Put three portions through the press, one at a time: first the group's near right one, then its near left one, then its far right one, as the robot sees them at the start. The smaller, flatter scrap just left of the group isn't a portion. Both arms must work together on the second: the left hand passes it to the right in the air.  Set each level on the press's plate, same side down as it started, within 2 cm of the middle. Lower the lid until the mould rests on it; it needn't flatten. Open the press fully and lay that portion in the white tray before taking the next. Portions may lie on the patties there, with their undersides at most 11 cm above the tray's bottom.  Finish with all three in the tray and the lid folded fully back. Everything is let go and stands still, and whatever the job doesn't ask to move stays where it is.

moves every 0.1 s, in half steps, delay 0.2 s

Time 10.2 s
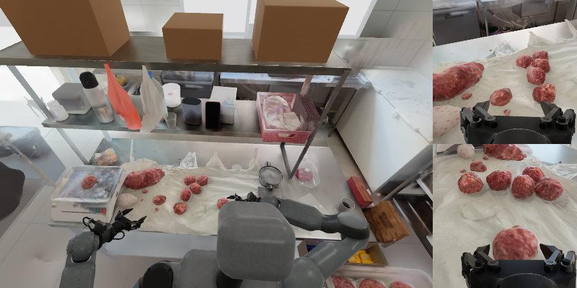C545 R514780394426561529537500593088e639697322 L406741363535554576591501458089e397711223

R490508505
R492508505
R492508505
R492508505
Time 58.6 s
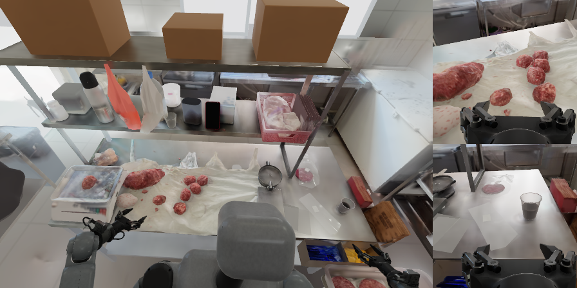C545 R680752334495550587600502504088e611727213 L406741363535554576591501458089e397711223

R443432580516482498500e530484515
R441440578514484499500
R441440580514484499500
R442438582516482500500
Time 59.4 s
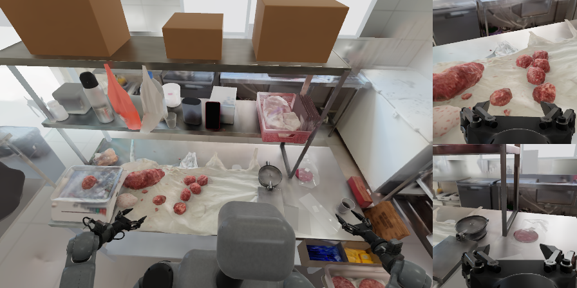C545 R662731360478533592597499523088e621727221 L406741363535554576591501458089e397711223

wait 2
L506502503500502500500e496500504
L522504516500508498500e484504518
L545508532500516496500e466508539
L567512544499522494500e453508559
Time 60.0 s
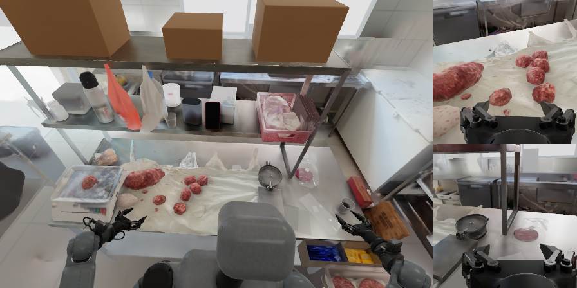C545 R662731360478533592597499523088e621726220 L407742364536554576590501456089e396711225

L587514552499530492500e443506578
L604516554497536494500e435500599
L613520551494538497500e435490615
L619524545492542501500e438478627
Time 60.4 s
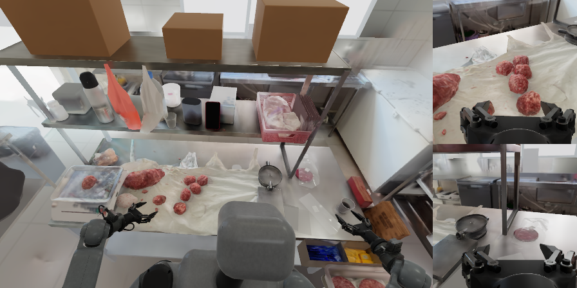C545 R662731360478533592597499523088e621726220 L425745374554553566579497438089e385712241

L618528537491542507500e445464638
L609534526489542513500e456448643
L594538515488542517500e468432644
L573544509488538523500e481416638
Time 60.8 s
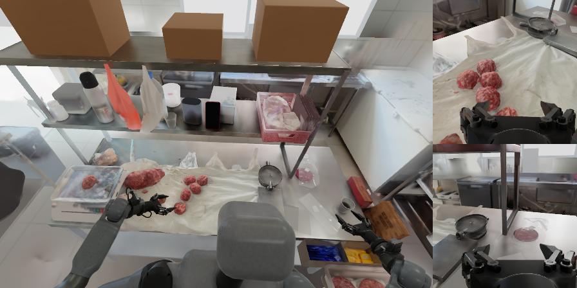C545 R662731360478533592597499523088e621726220 L447749381567558546559495420089e374706265

L549546503487534529500e496402629
L524546500487530533500e512396619
L492542505490524537500e524386602
L471536507492518539500e534384583
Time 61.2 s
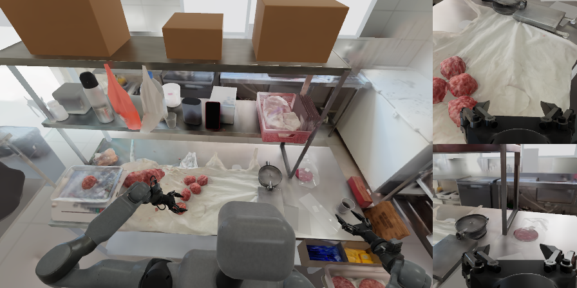C545 R662731360478533592597499523088e621726220 L461759382563575519534495406089e372686294

L455526510494514539500e543390568
L445516513496510537500e545400552
L441508514497506532500e544414536
L445500513499504526500e539430524
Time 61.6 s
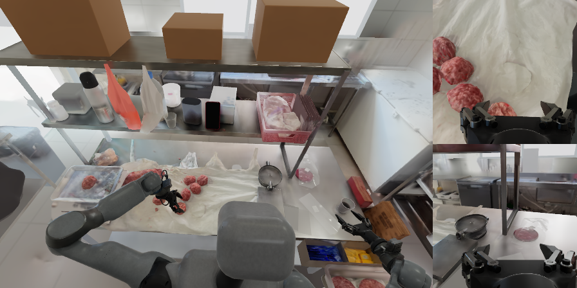C545 R662731360478533592597499523088e621726220 L453765383541591509524498403089e379665310

L457496510500502520500e529448513
L473496507501500512500e519470506
L488500503e506488501
hold
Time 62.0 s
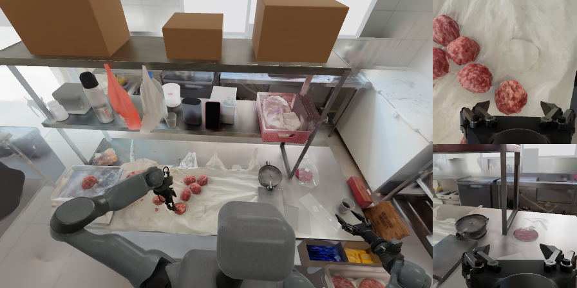C545 R662731360478533592597499523088e621726220 L444765385528596508522502402089e386653314

hold
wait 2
L502512502
L504524504
L506528501
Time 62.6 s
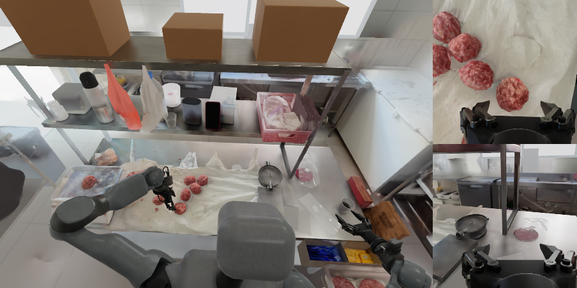C545 R662731360478533592597499523088e621726220 L444766386527596508522502403089e387652315

L506524501e520484522
L506524501e524480524
L500528502
L504530502
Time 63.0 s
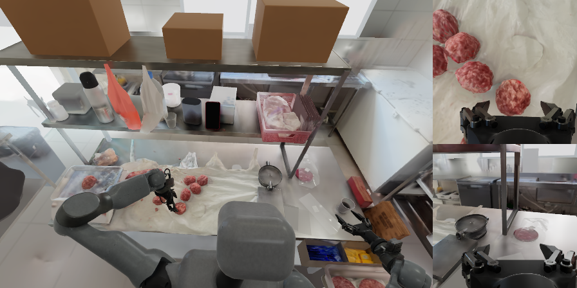C545 R662731360478533592597499523088e621726220 L445770386528596508522502403089e388652318

L506526501
L506520503e516494521
L504520502e518490520
L500520500
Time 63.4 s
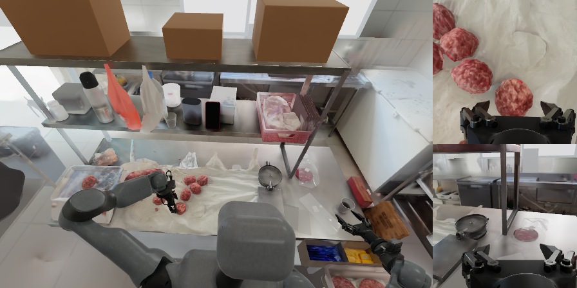C545 R662731360478533592597499523088e621726220 L446776387528596508522502403089e391652322

L502520500
L504516502
L504512502
L502508502
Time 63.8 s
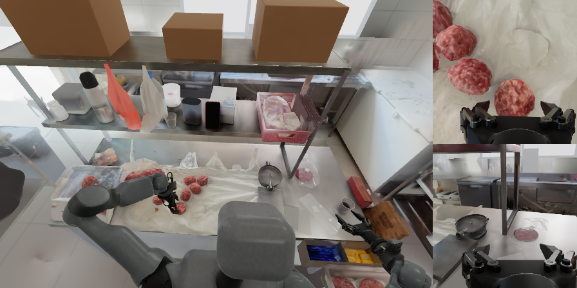C545 R662731360478533592597499523088e621726220 L447780387527596508522502403089e393651325

L502508502e513492513
L504510504e513492513
L500510500
L500510500
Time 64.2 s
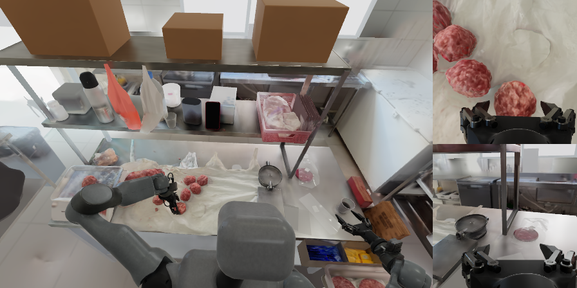C545 R662731360478533592597499523088e621726220 L447781388527596508522502403089e394651327

L502508502
L504508502
L504508502
L504508502
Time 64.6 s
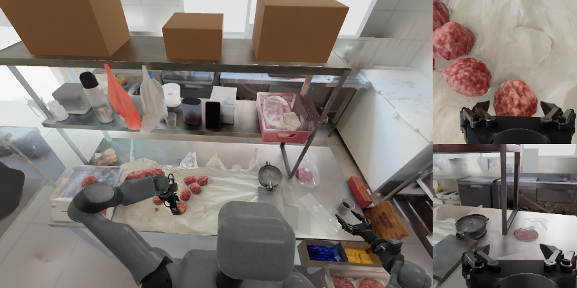C545 R662731360478533592597499523088e621726220 L447784388527596508522502403089e395651329

L502508502
L502508502
L502510502e509498511
L504508502e511496511
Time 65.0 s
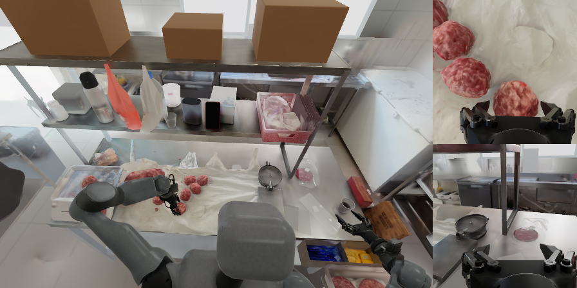C545 R662731360478533592597499523088e621726220 L448785388527596508522502403089e395652330

L500504500
hold
hold
hold
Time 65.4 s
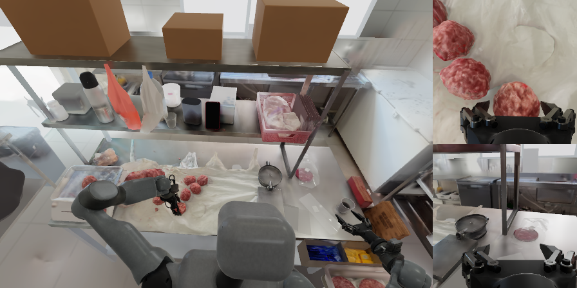C545 R662731360478533592597499523088e621726220 L448786388527596508522502403089e397652331

L500502500498500500460
L500502500498500500460
L500500500500500500471
L500498500502500500488
L500500500500500500491
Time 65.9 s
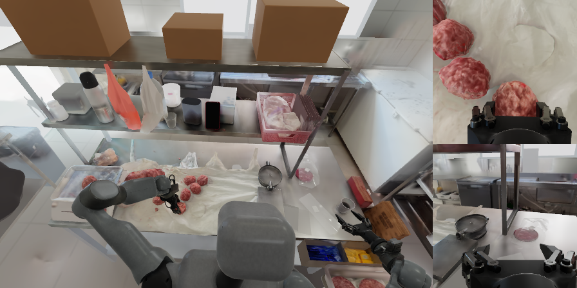C545 R662731360478533592597499523088e621726220 L448787388527596507522501403060e397652331

L500500498500500500491
L500500500500500500491
L500456500
L500412500
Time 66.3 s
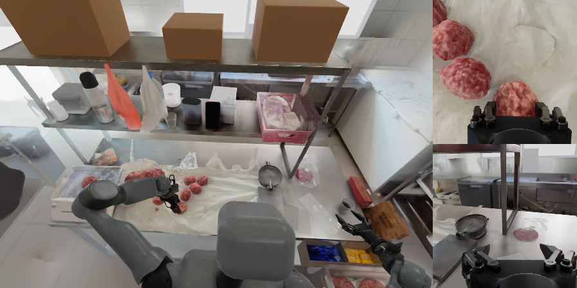C545 R662731360478533592597499523088e621726220 L448786388527596508522502403060e397651330

L526404516504494496490
L544422520503486492490
L560434520503480486490
L567438528504472482490e511476489
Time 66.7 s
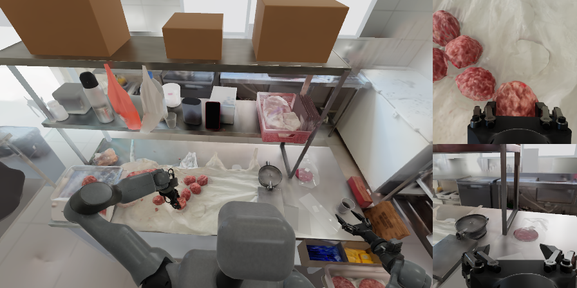C545 R662731360478533592597499523088e621726220 L452770390529595509528501404060e397645325

L569442527504470482490e518472494
L567446526502472484490
L571448527502470482490
L573446529504470482490e526470497
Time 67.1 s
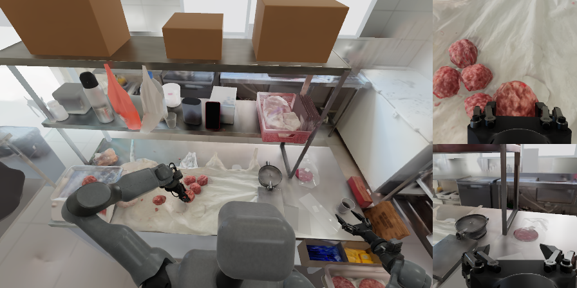C545 R662731360478533592597499523088e621726220 L467758395539590519548497412060e399641323

L573448525504472482490e538458500
L567450526505472485490
L569452525504470483490
L575450525504470482490e535470505
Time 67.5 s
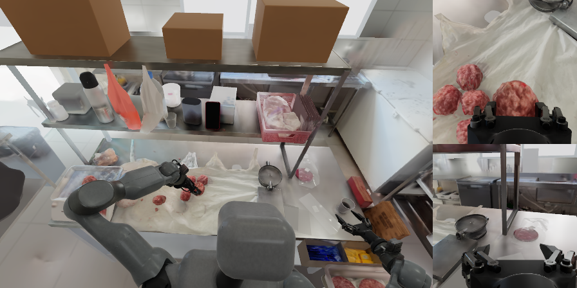C545 R662731360478533592597499523088e621726220 L482748402545584531567491426060e403636323

L577450525504472482490e545464506
L571452527504472483490
L573452527502470484490
L575452525502470484490
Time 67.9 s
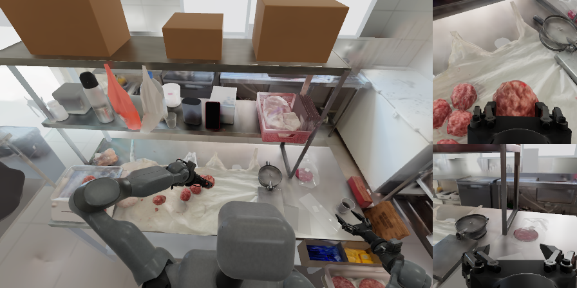C545 R662731360478533592597499523088e621726220 L497737408548576544580483443060e409631324

L545472512503486490490
L516492500
hold
hold
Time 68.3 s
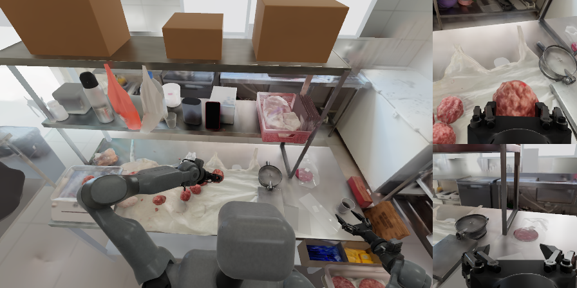C545 R662731360478533592597499523088e621726220 L507731411547572551585477453060e414629326

hold
R495496509e504496504
R483484534499496492500e521484512
R460470568498488482500e543466528
R431456601499482474500e563450544
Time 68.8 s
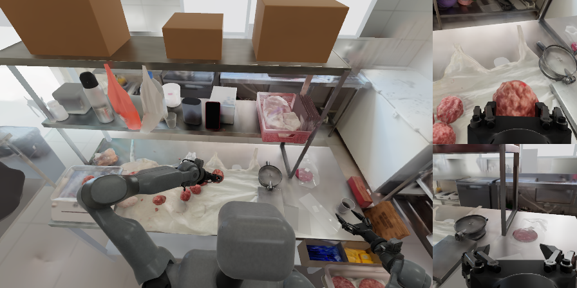C545 R662730362479534592597498523088e624723222 L507732411547572551585477453060e414629326

R398450626501476470500e574436561
R355452643503470468500e582426582
R315460648503466466500e582420603
R272472639505460467500e578420623
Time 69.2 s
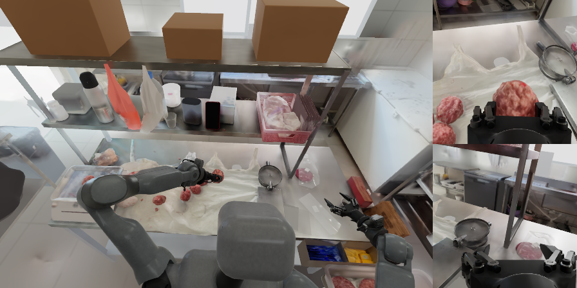C545 R645720386475537589591478535089e636713234 L507732411547572551585477453060e414629326

R234486620507456473500e566424640
R209502588508454479500e553432654
R194514552507452485500e536444661
R194524514507452491500e520456663
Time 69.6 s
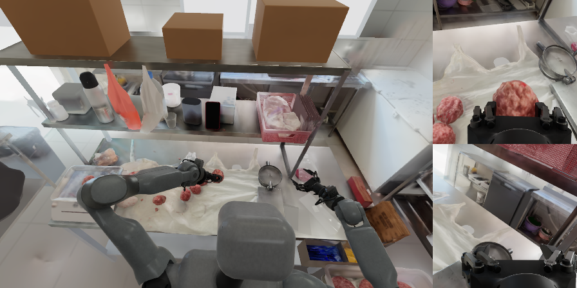C545 R598715411460538584574458553089e648699258 L507731411547572551585477453060e414629326

R209528480506454497500e503470656
R234528451502458502500e490482646
R271524436502464504500e482490628
R314518430501470506500e478498605
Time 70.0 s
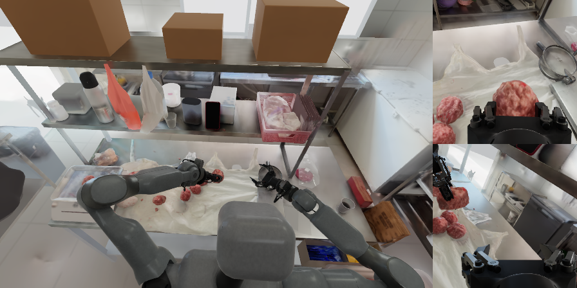C545 R549717412442535573557453568089e651692284 L507731411547572551585477453060e414629326

R365516437498478504500e479502576
R420510460500486502500e486502546
R466504479500494502500e494500519
R491502493
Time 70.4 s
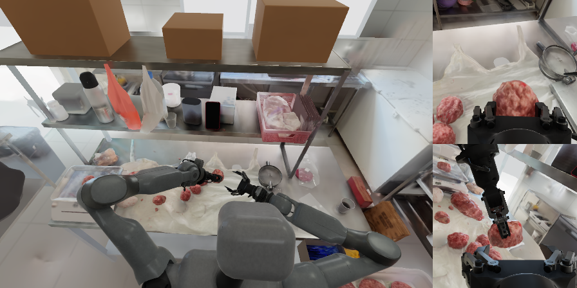C545 R515720400428532562545454577089e648691303 L507731411547572551585477453060e414629326

R498504496
hold
hold
R481510516
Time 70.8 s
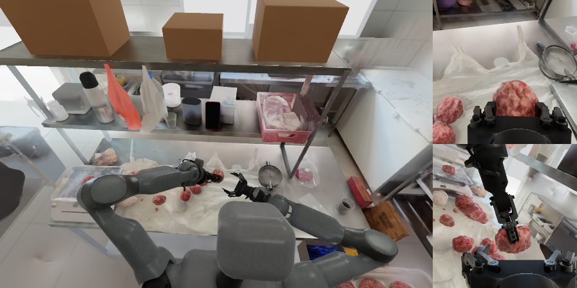C545 R515721400428531561545455577089e646692307 L507731411547572551585477453060e414629326

R463518532
R455524536
R459522528
R466518523
R479512512
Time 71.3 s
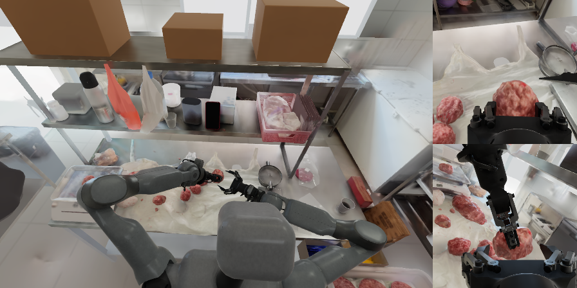C545 R508724406428531562546454576089e643692315 L507731411547572551585477453060e414629326

R485510511
R487510513498498498500
R485510513
R489508511
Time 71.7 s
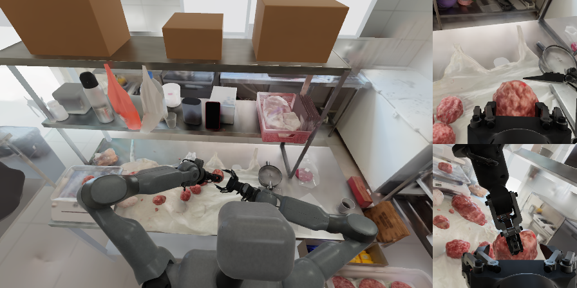C545 R504725409427531561545454577089e640692320 L507731411547572551585477453060e414629326

R491506509
R493508509
R493508507
R493506507
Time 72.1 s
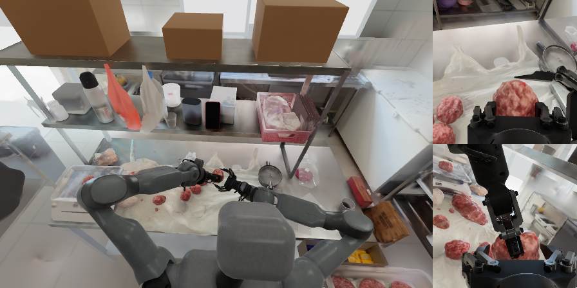C545 R502726411427532561544455577089e638692324 L507731411547572551585477453059e414629326

R493506507
R497504506
R498504502
hold
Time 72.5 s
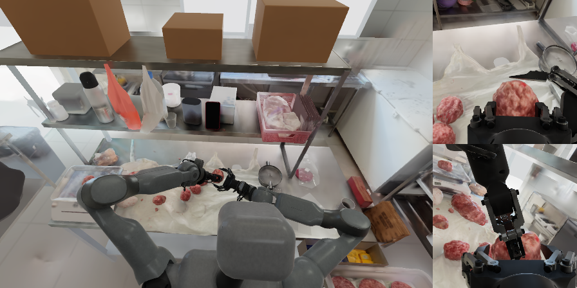C545 R501727412427532560544455577089e637693325 L507731411547572551585477453059e414629326

hold
hold
R500502502500500500461
R500502502500500500461
R502502500500500500472
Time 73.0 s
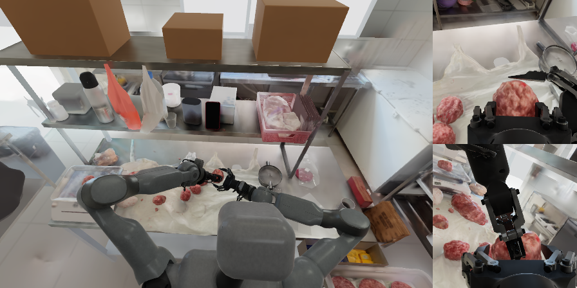C545 R500727412427532560544455577078e637693326 L507731411547572551585477453059e414629326

R502500500500500500487
R500500500500500500489
R500500500500500500489
R500500500500500500489
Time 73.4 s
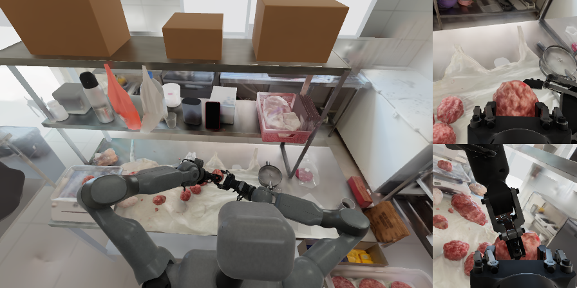C545 R500727412427532560544455577062e637693326 L507731411547572551585477453059e414629326

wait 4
L500500500500500500525
L500500500500500500525
L498500500500500500518
L496502500500498502505
L496502500
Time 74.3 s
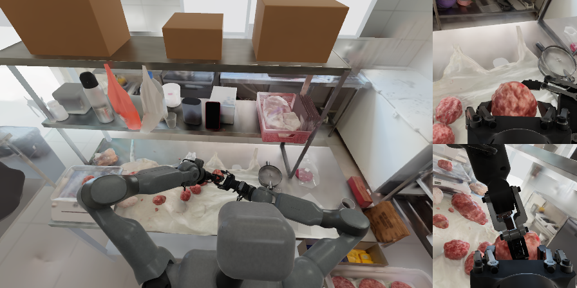C545 R501728412427533560544455578062e637693326 L508731411548572551585477453082e414629326

hold
hold
L476466478
L453432454
L447412447
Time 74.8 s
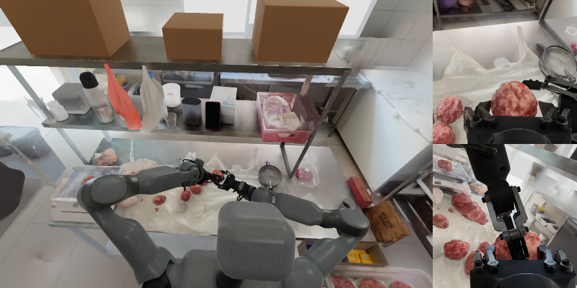C545 R501728412427533560544455578062e637693326 L505729409547573550586477453083e411628321

L448416445
L469450469
L491484493
L498504498
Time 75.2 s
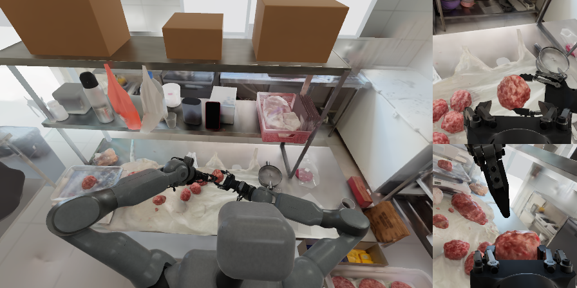C545 R501728412427532560544455578062e637693326 L496714400547572551586477453083e403627306

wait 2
L502502498500502498500e494506503
L510500495499506494500e484516506
L519496490501512490500e471532511
L529490487505516485500e457548514
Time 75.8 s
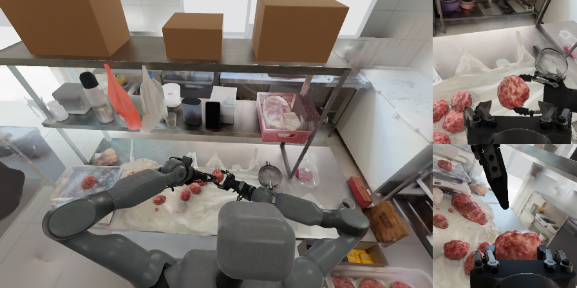C545 R500728412427532560544455577062e637693326 L497714399549571550584476452083e400630305

L533486485506518481500e447564515
L532482483508522477500e441580514
L524474482510522475500e436594506
L510470483511520473500e433608496
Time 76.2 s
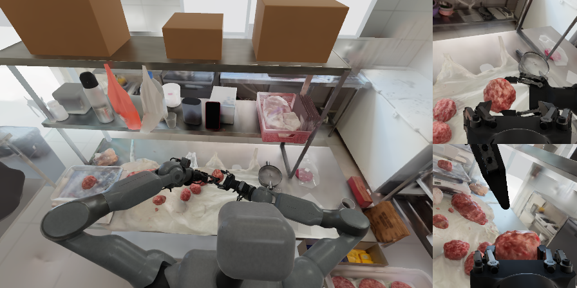C545 R501728412427532560544455577062e637693326 L502712397561564547576470442083e392640307

L497466486515518472500e436620484
L475470490520514474500e441630470
L455474492522508476500e447634451
L433484494522502480500e459634434
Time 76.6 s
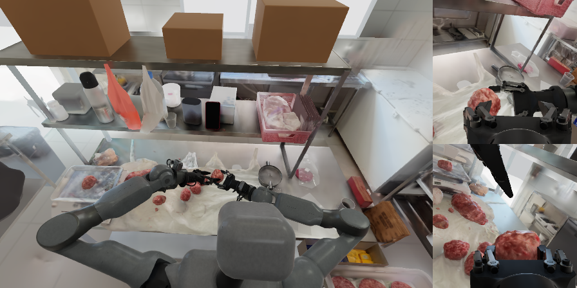C545 R501728412427532560544455577062e637693326 L502705394579543542558465427083e378666303

L413494496521498484500e472630416
L393510496521492490500e484624401
L375526496520484496500e499612384
L362542489514478503500e512596374
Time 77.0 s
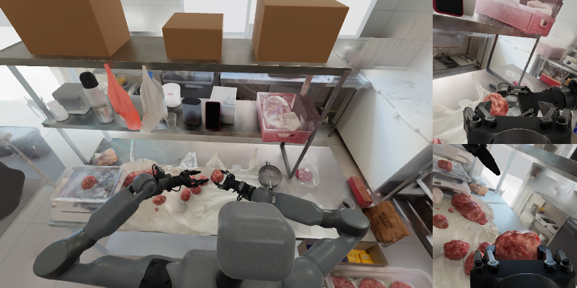C545 R501728412427532560544455577062e637693326 L484704393583527549555471422083e372692287

L355556480511476509500e525580369
L350566468508474515500e537560366
L349574456502472520500e547544367
L354576444496472522500e554528374
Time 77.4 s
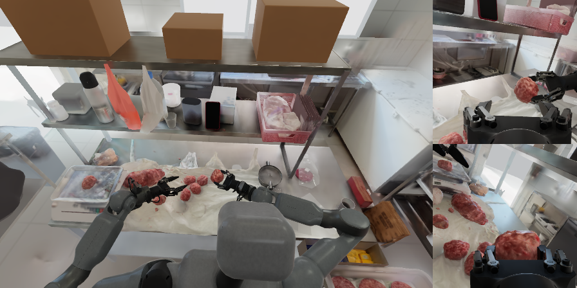C545 R500728412427532560544455577062e637693326 L458714391574527562567481429083e375708265

L361574435492472525500e559514384
L371568430490474525500e560502396
L386560427490476523500e558494410
L403550429488480519500e553490425
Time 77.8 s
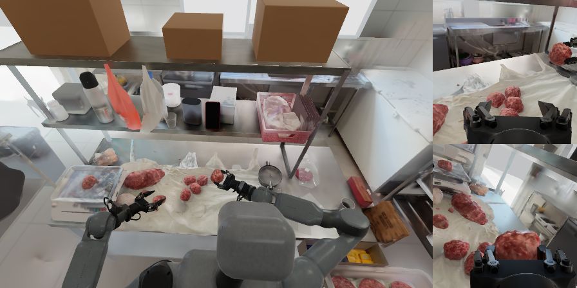C545 R500728412427532560544455577062e637693326 L425732377552542575584494446083e387713238

L424538437490484517500e543488444
L441526453491488513500e532488461
L467516471495494507500e518492478
L487506489e507496491
